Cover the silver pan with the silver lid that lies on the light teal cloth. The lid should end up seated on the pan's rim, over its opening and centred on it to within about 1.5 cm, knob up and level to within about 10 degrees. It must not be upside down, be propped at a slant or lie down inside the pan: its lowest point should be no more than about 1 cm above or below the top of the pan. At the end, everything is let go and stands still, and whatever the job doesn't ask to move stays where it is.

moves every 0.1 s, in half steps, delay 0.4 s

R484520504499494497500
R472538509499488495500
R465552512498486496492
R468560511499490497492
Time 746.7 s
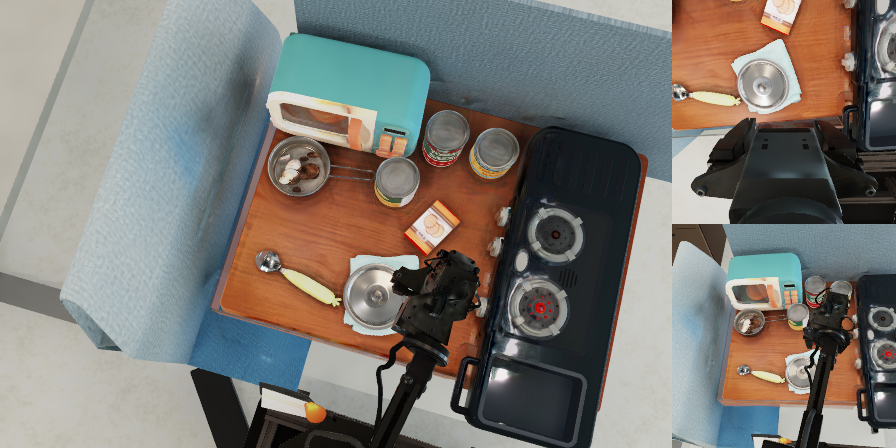C578 R526708275494600502408493539051

R472562509498492496495
R475566506498490496494
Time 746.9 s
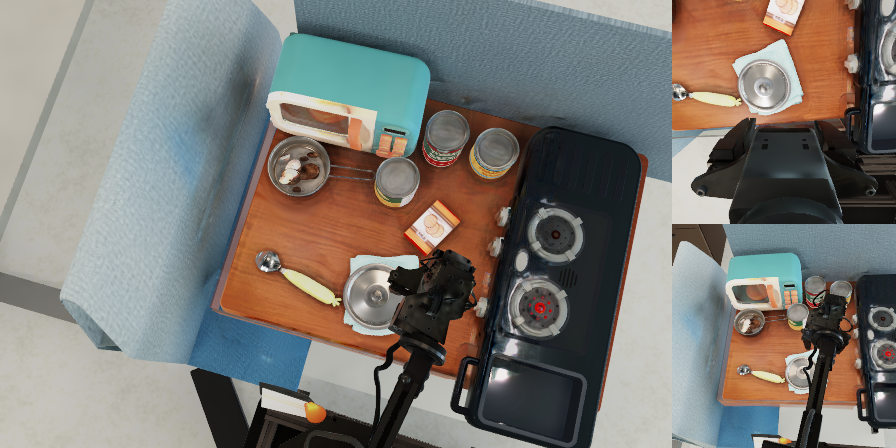C578 R523712276495600502406494535051

R483570506498490496494
R486570504496492495500
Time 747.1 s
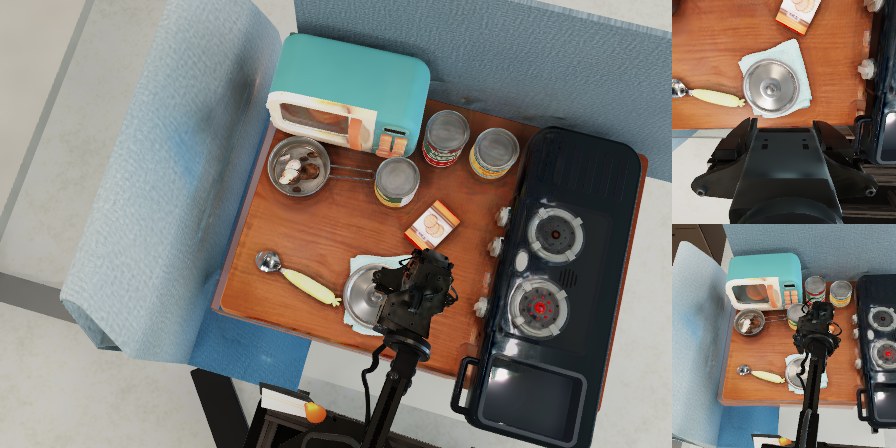C578 R518719278496600503405495530044

R492566502496492495500
R497560501497492498500
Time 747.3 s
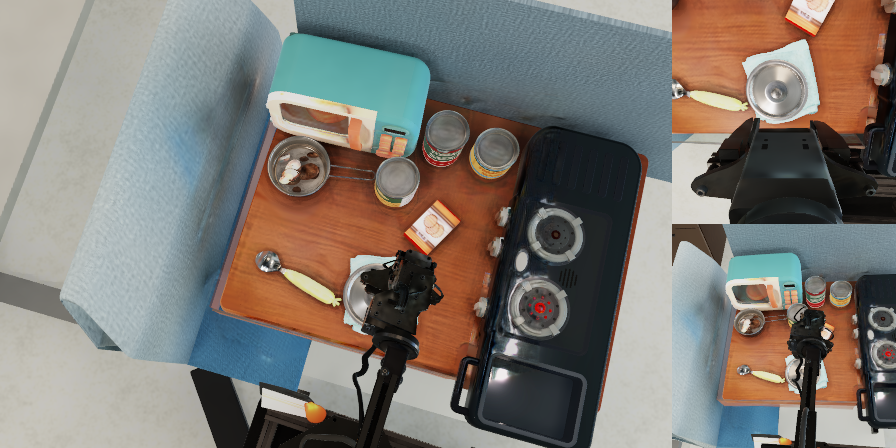C578 R516723278497600503404496527042

R500550500497494498500
R502540501
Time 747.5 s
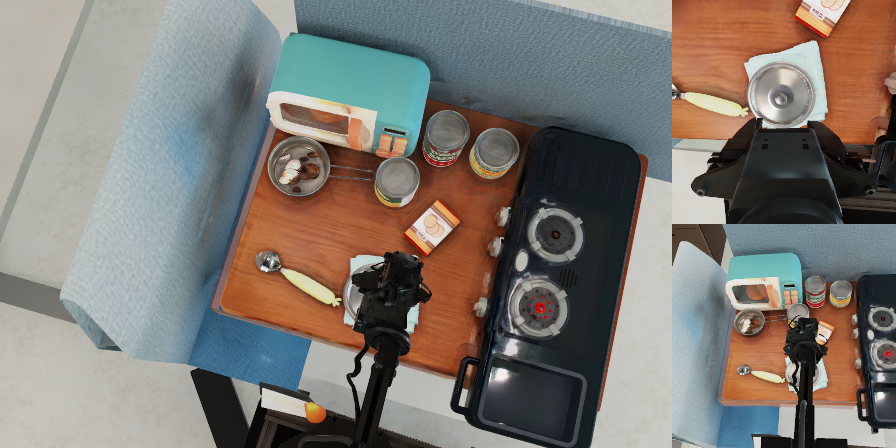C578 R514730279498600503403497524039

R501532503499494497500
R503522502
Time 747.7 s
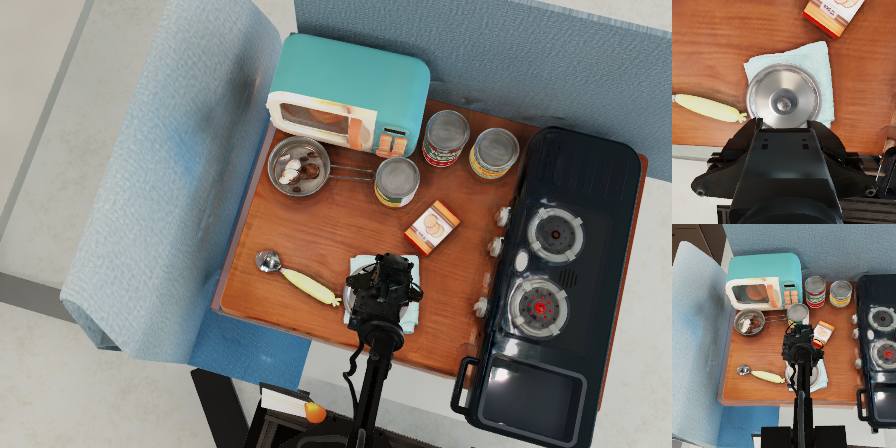C578 R513738279499600502402498522038

R504518500
R506516501
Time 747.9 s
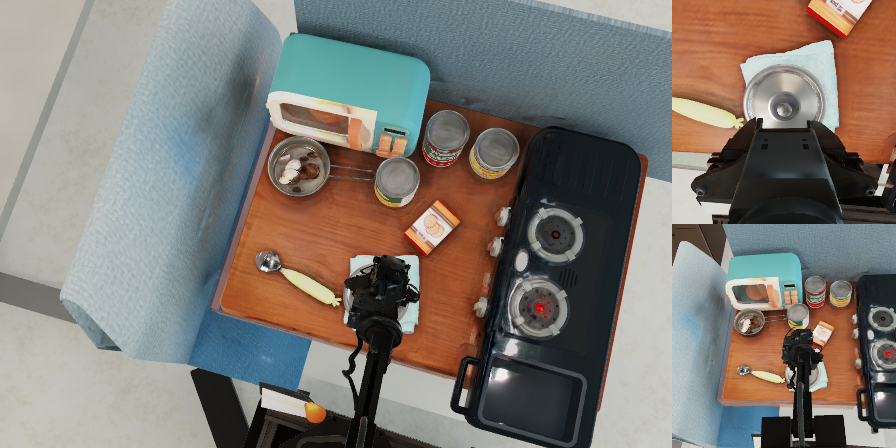C578 R513741279499600502402499521038

R504518500
R504518500
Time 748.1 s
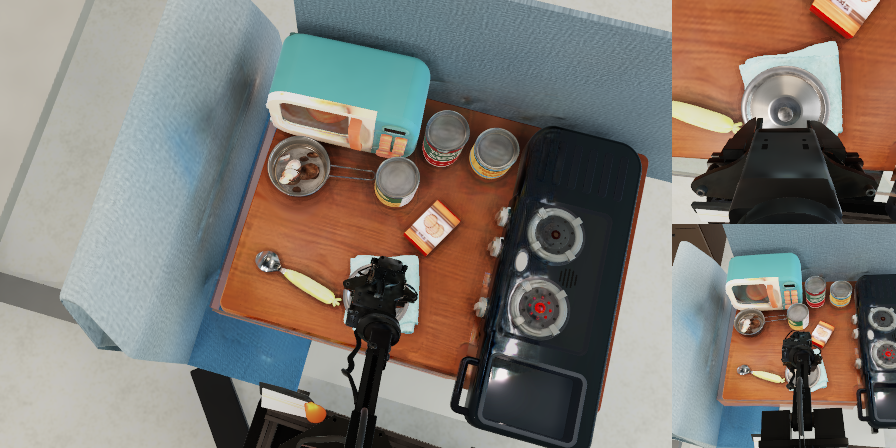C578 R513743279500600502402499520038

R505516503
R505514503
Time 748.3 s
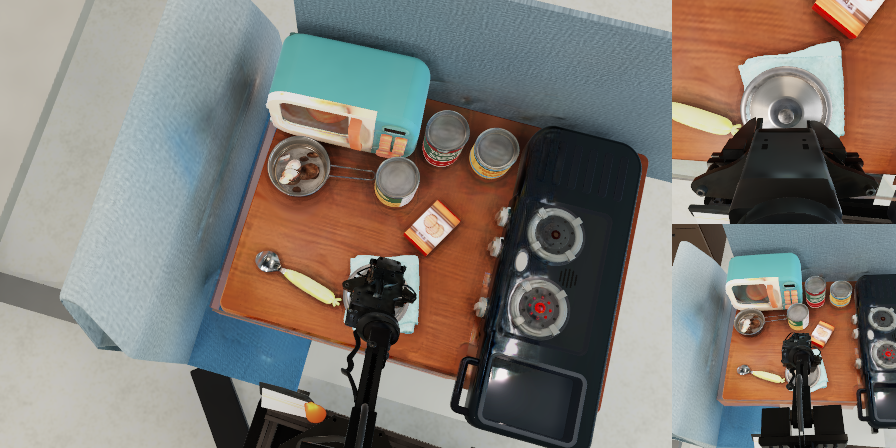C578 R513744279500600502402499519038

R504510500
R504504500
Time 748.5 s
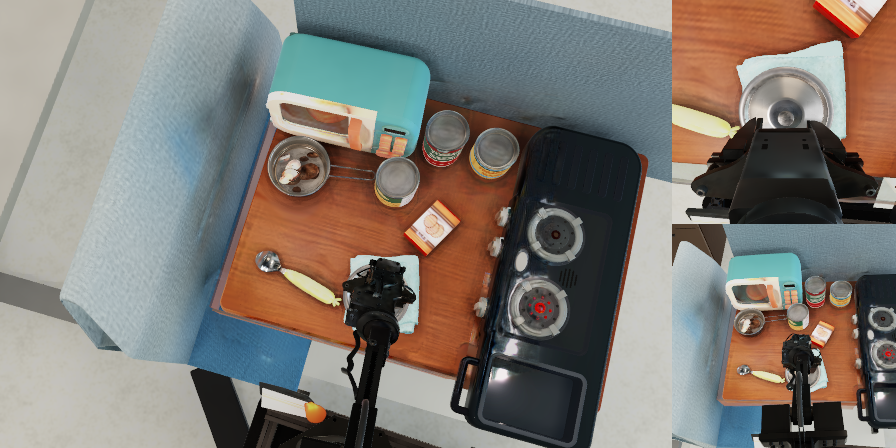C578 R513746279500600502402499519038

R503502502
R505500503
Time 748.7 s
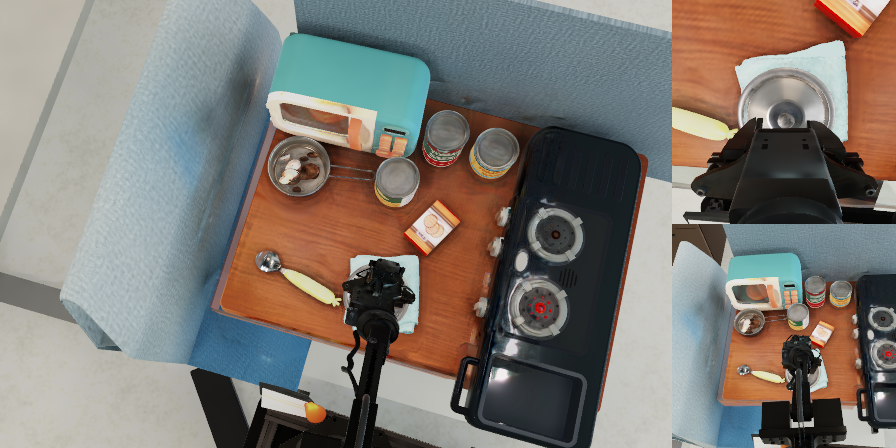C578 R513747279500600502402500519038

R505500503
R505500503
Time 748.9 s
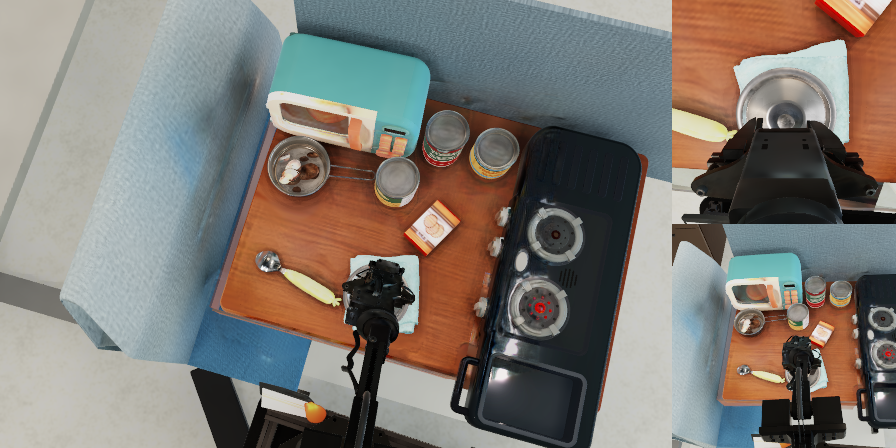C578 R513748279500600502402500519038

R503500502
hold
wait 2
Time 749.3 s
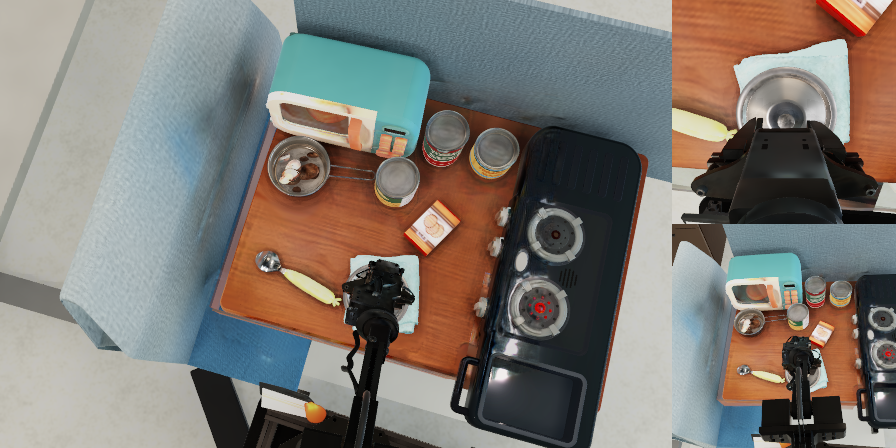C578 R513748279500600501402500519038

R502506504
R502512504
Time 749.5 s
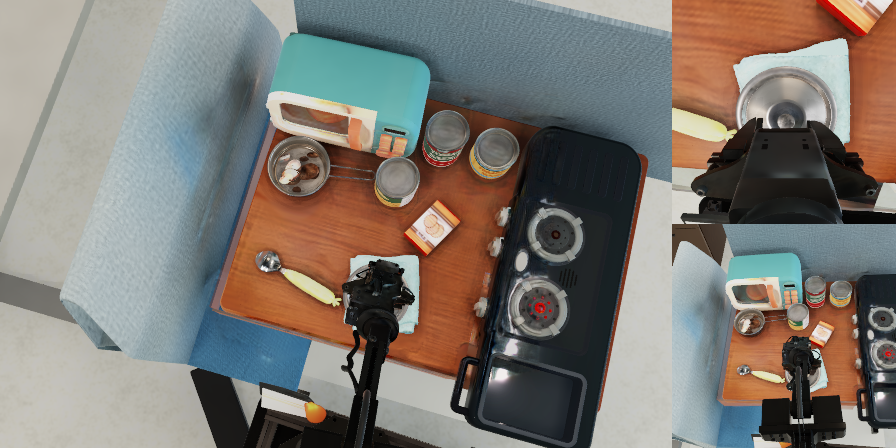C578 R513748279500600501402500518038

R501514503
R501512503
R499512502
R499512502
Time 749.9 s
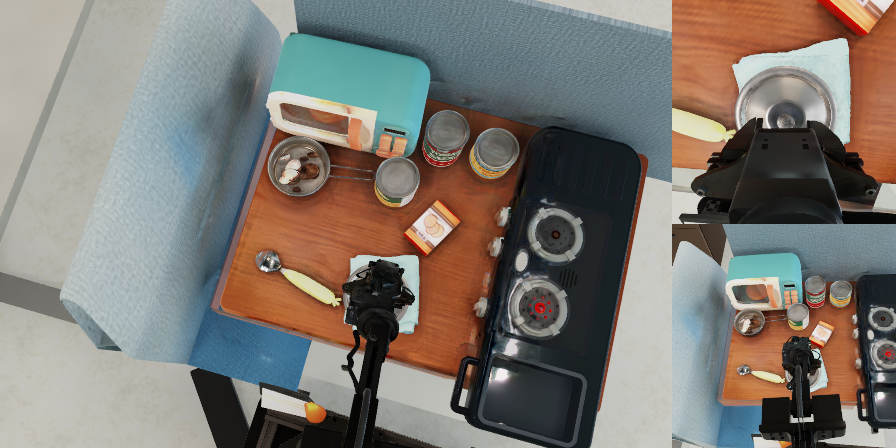C578 R513750279500600501402500518038

R501508503500500500461
R501504503500500500461
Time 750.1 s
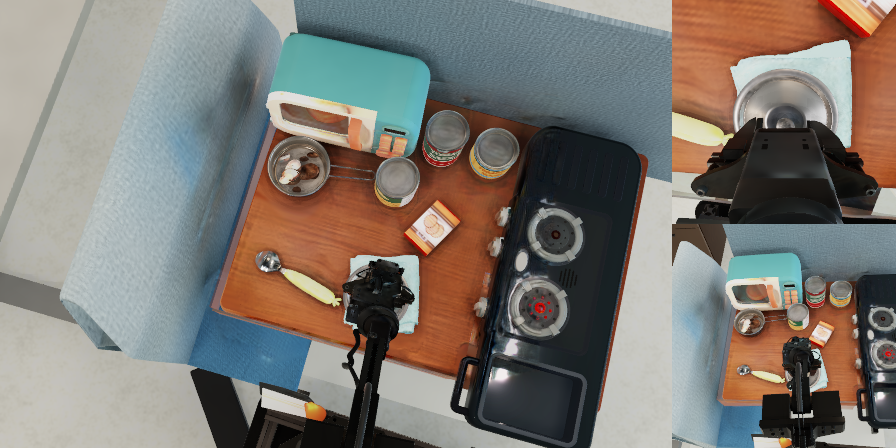C578 R513751279500600501402500518038

R500500500500500500476
R500500500500502500484
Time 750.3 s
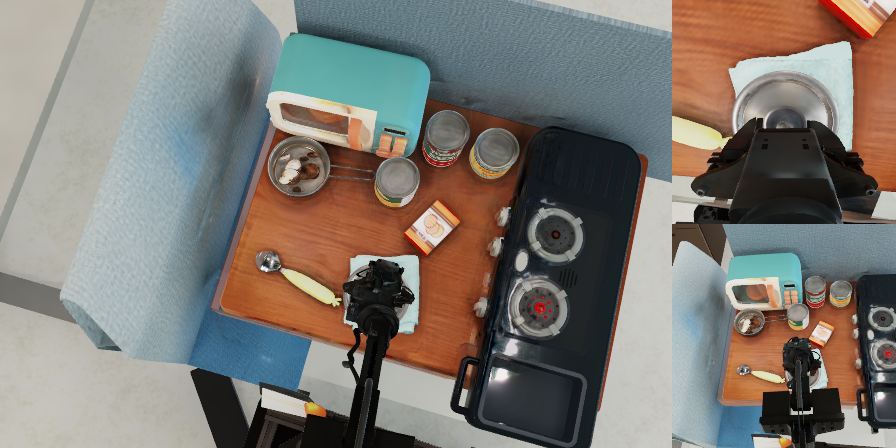C578 R513751279500600501402500518038

R501500503500502500485
R501498503500500500485
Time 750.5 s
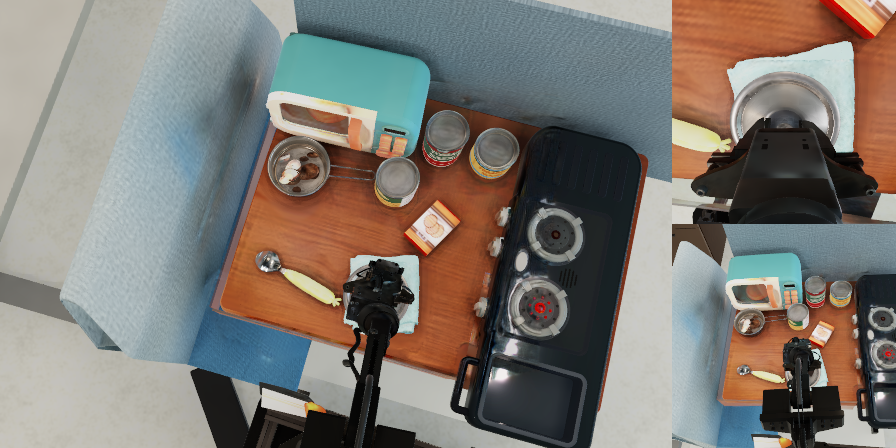C578 R513752279500600500402500518016

hold
hold
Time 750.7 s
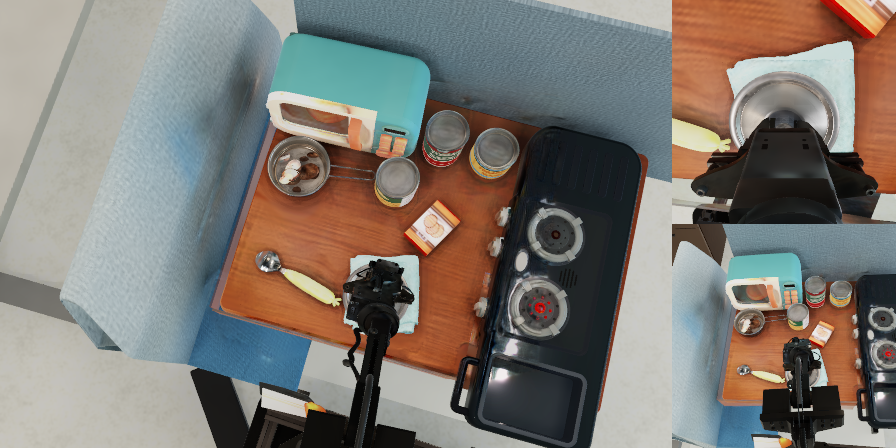C578 R513752279500600500402500518016

hold
hold
R500476500
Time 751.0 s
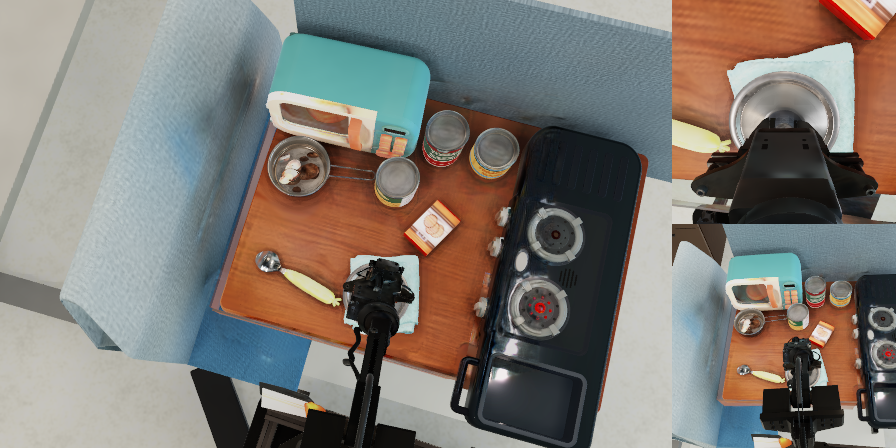C578 R513752279500600500402500518016

R500452500
R491434515502494501490
R483424532504488500490
R474440547504486498490
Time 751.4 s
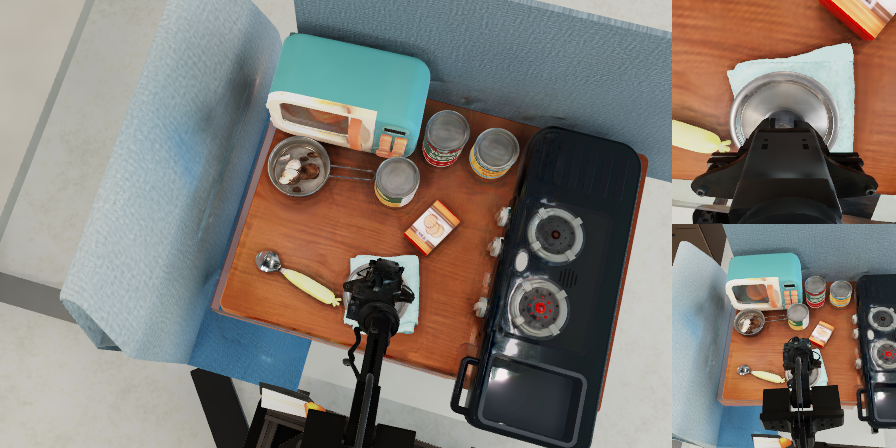C578 R513751279500600498402500518016

R465458556503484499490
R465470551502488501490
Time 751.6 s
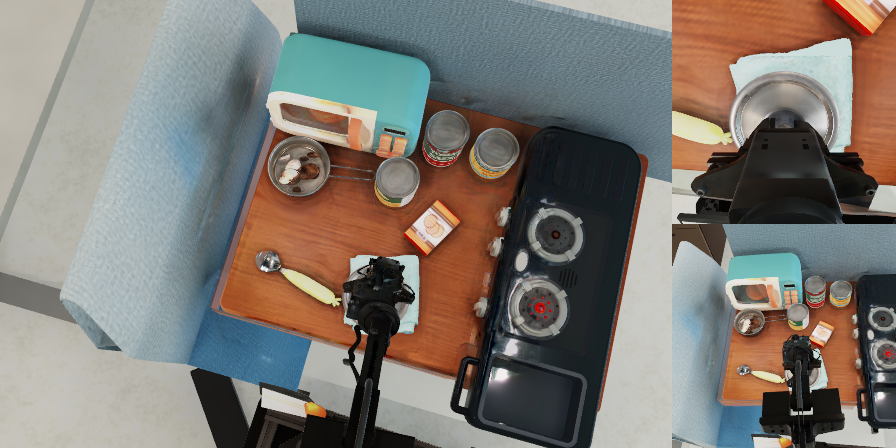C578 R513744281499600498401500517016

R465480551500490500490
R462488556497490501490
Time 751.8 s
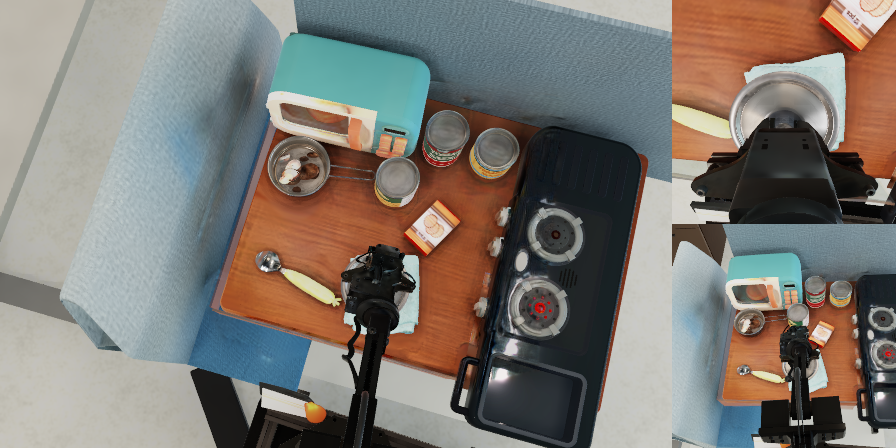C578 R510738286500600501401500511016

R463492555497490501490
R463496555497490501490
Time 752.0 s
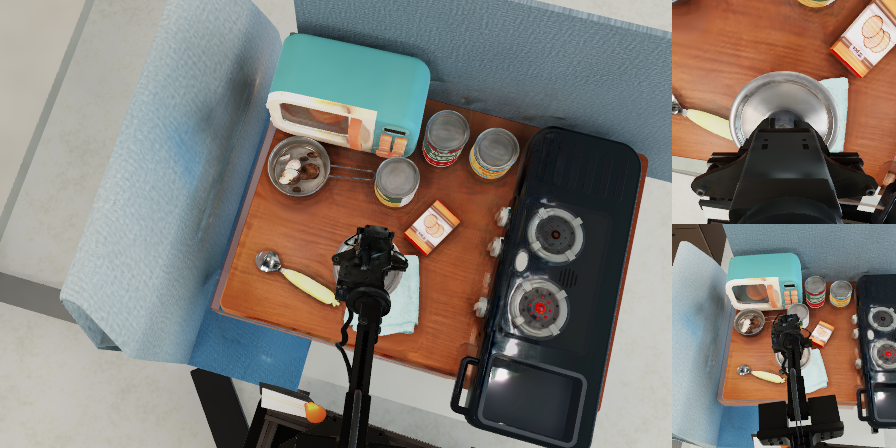C578 R507735292500600502400500507016

R462496556498490499490
R461498554500490500490
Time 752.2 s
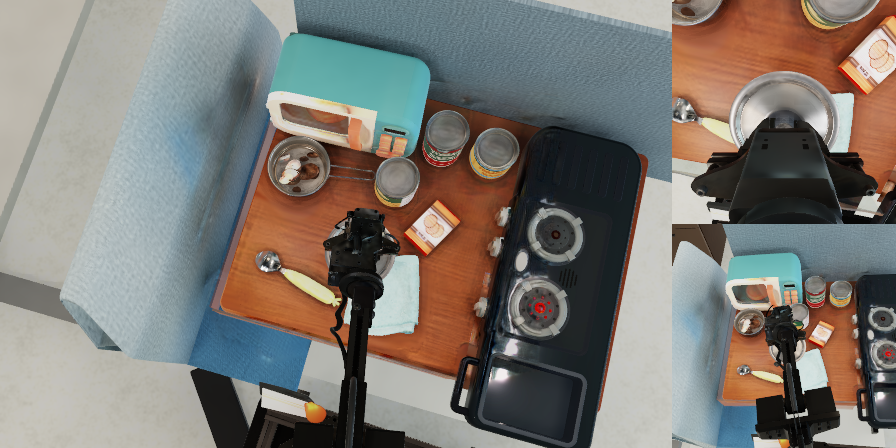C578 R504733297500600502400500503016

R461502554497490501490
R461504558497488501490
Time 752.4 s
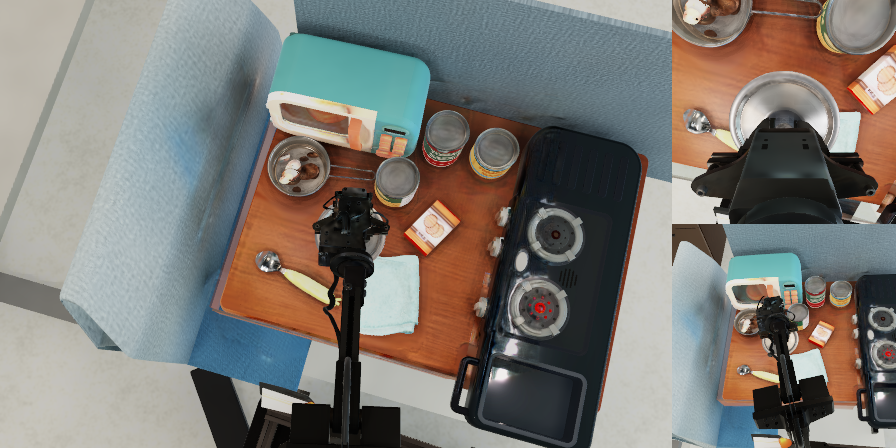C578 R502733302500600502400500500016

R464508553497490501490
R462512552497490501490
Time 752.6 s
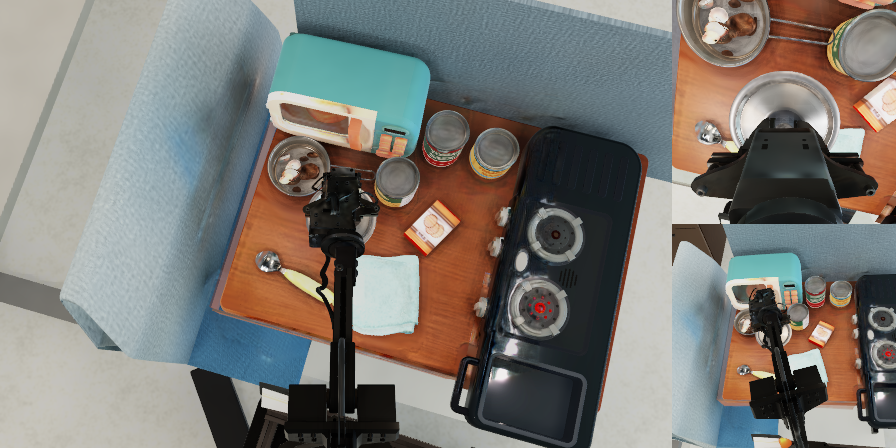C578 R497732309500600502400500496016

R460514555498488499490
R464516553498488499490
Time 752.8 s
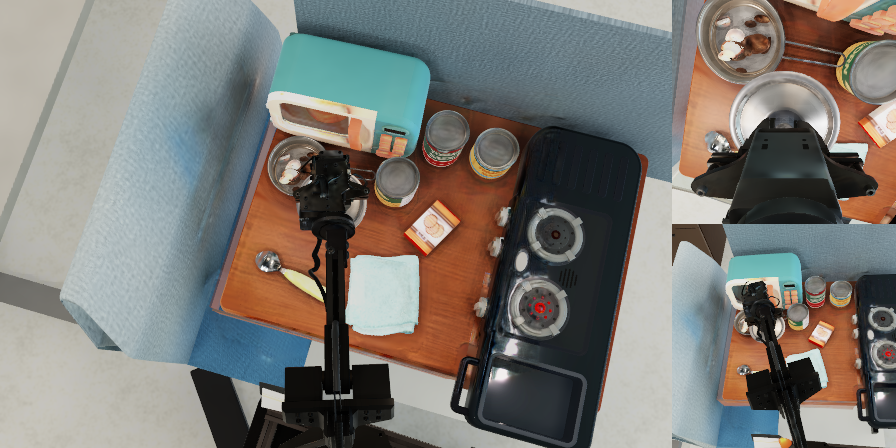C578 R495732314500600502400500493016

R469524540498492499490
R477526531
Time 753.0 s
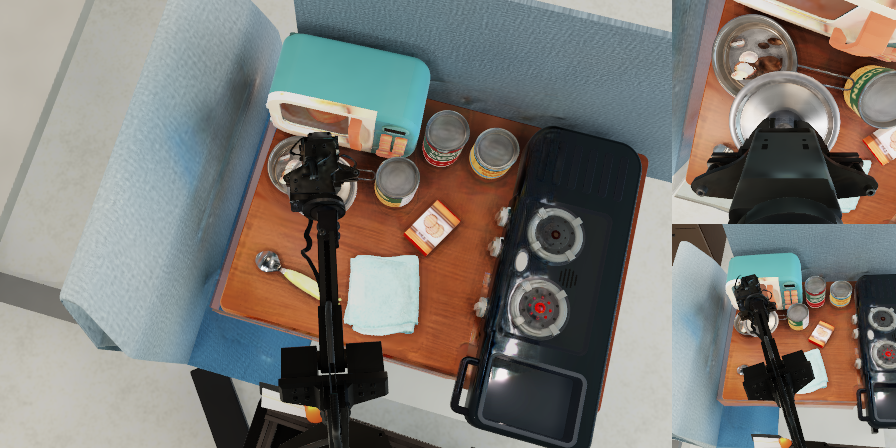C578 R491732321500600502401500490016

R482524522
R487516513
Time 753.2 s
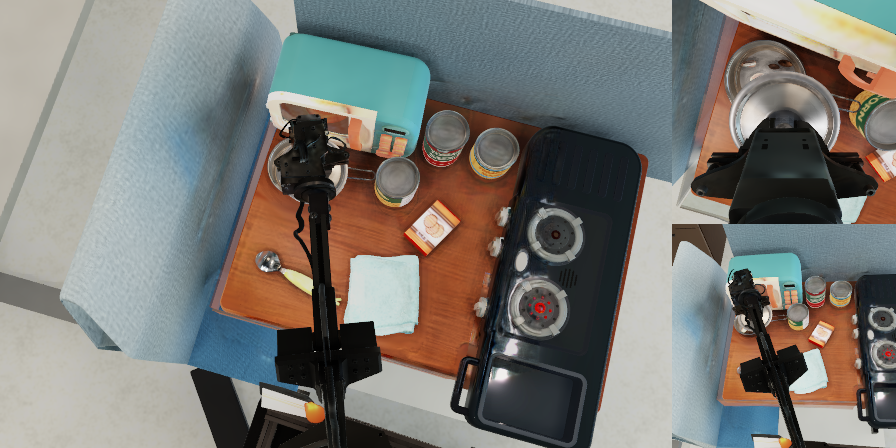C578 R488733325500600502401500487016

R492516505
R498516499
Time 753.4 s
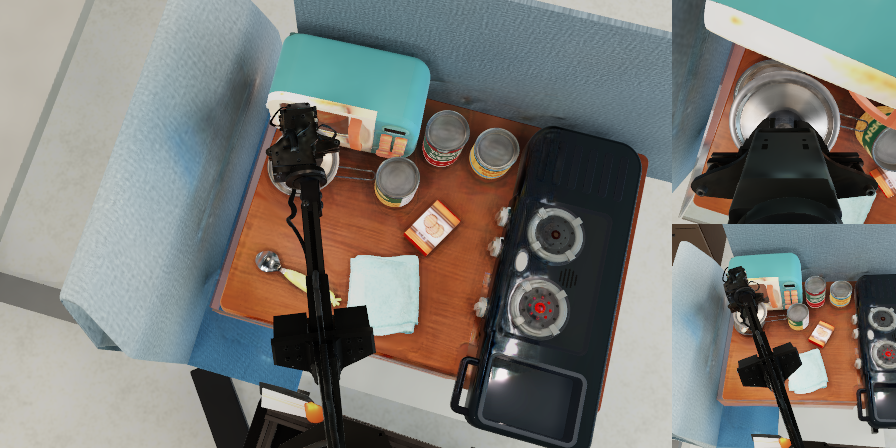C578 R486736328500600502401500485016

R499516497
R501516498
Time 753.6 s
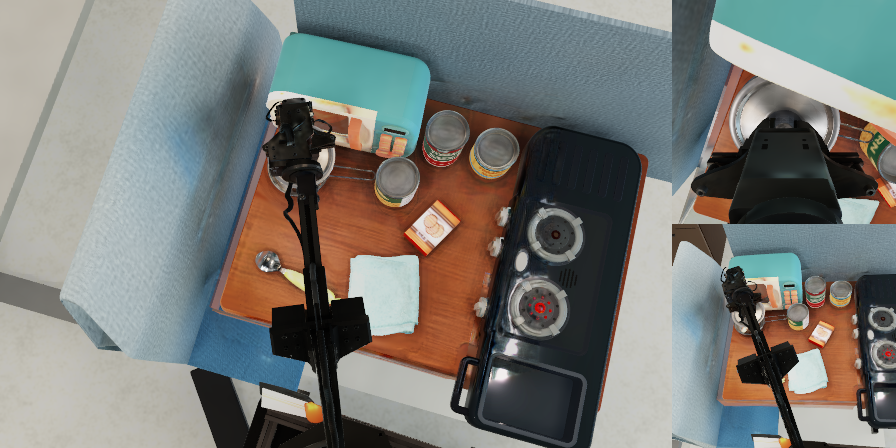C578 R484738330500600501401500484016

R499514497
R499514497
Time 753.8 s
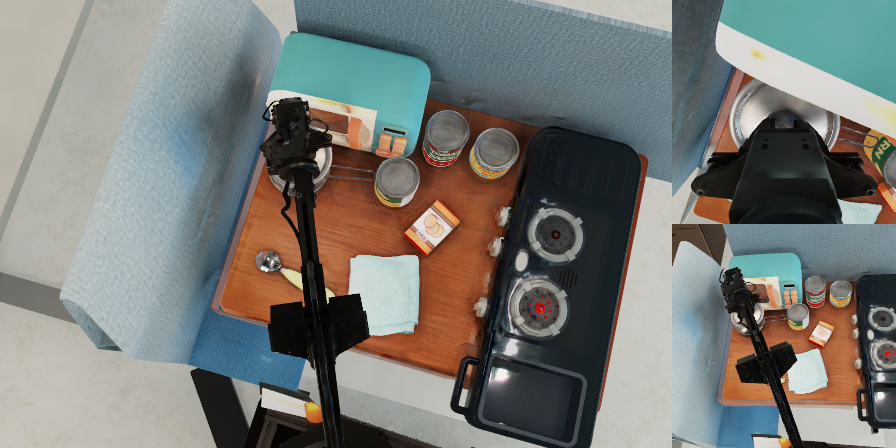C578 R484739330500600501401500484016

R501512498
R501506498
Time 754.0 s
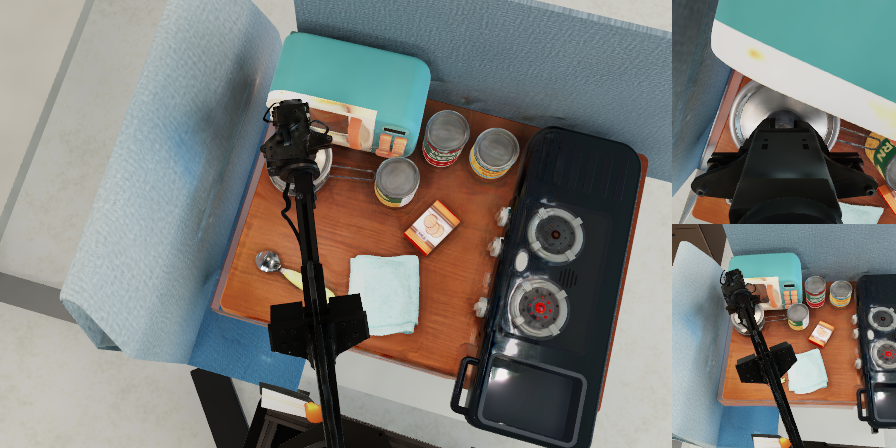C578 R484740330500600501401500484016

R501504498
hold
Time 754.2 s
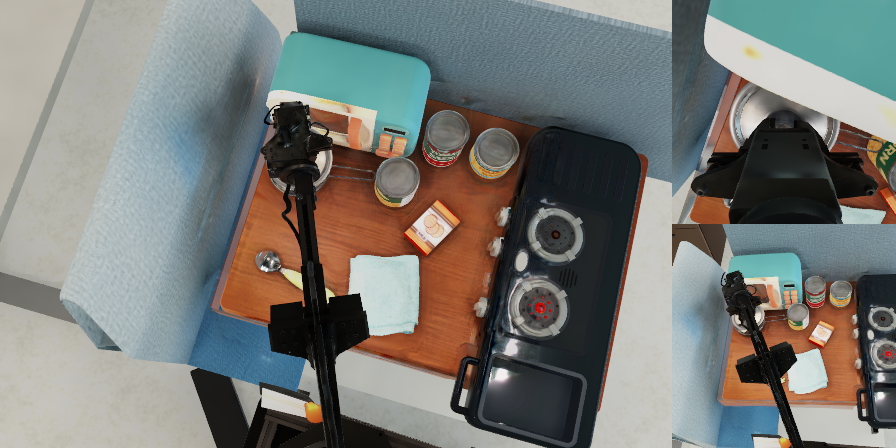C578 R484742329500600501401500484016

hold
hold
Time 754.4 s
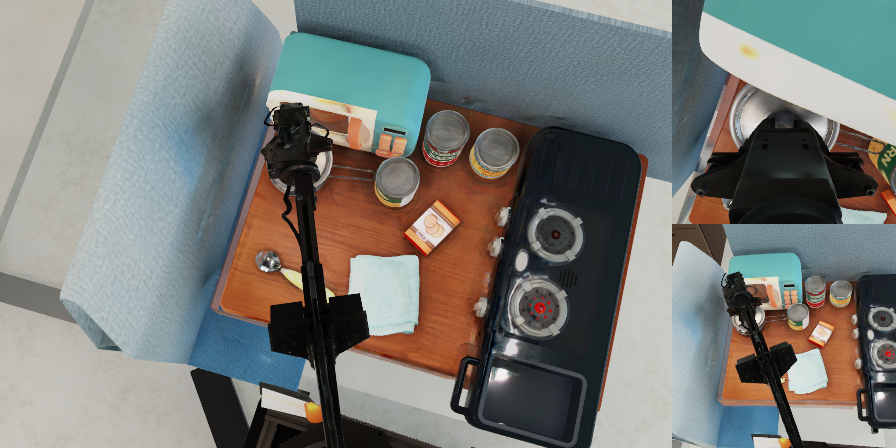C578 R484742329500600501401500484016

hold
hold
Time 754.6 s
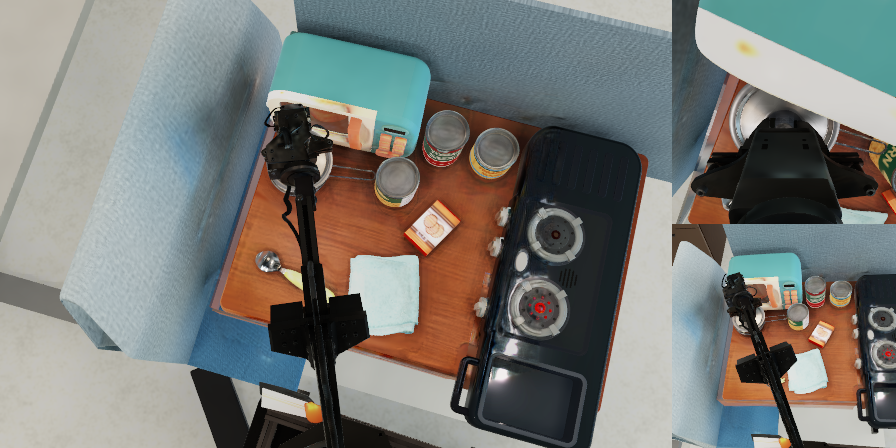C578 R484743329500600501401500484016

hold
R497510498
R496518495
